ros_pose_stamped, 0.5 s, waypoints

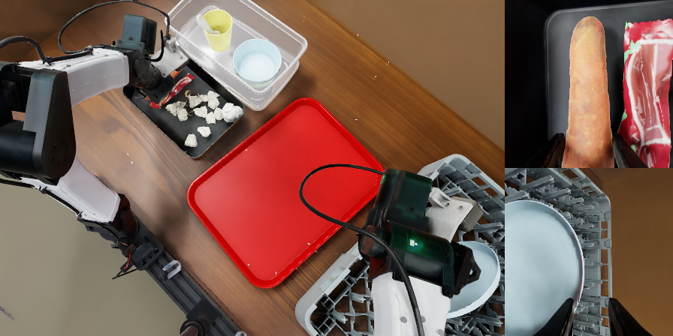R 365 -245 246, 47 -77 -44, -2 -51 86, 24. L 297 463 34, 29 26 -92, 2 -96 -27, 32. Camera 142 4 772, 20 18 -96, 70 -72 1
right_pose: {position: {x: 0.3649, y: -0.2448, z: 0.2460}, orientation: {x: 0.842, y: 0.111, z: 0.213, w: 0.483}}
right_gripper: {position: 0.0238}
left_pose: {position: {x: 0.2967, y: 0.4629, z: 0.0337}, orientation: {x: -0.980, y: 0.012, z: -0.145, w: 0.136}}
left_gripper: {position: 0.0317}

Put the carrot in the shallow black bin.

right_pose: {position: {x: 0.3643, y: -0.2447, z: 0.2456}, orientation: {x: 0.840, y: 0.115, z: 0.217, w: 0.484}}
right_gripper: {position: 0.0240}
left_pose: {position: {x: 0.2994, y: 0.4658, z: 0.0375}, orientation: {x: -0.979, y: 0.008, z: -0.159, w: 0.126}}
left_gripper: {position: 0.0000}
